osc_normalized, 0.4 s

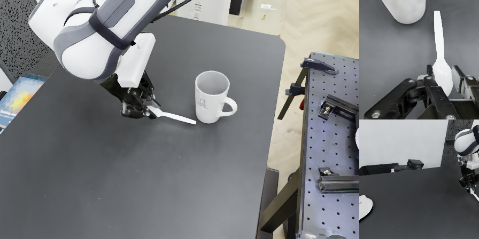R 560 31 51, -53 -12 -84, -7 99 -10, 30. Camera 370 436 620, 16 -56 -81, -96 -28 0

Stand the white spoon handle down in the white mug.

[-0.114, -0.034, 0.194, -0.195, -0.240, -0.334, 1.00]
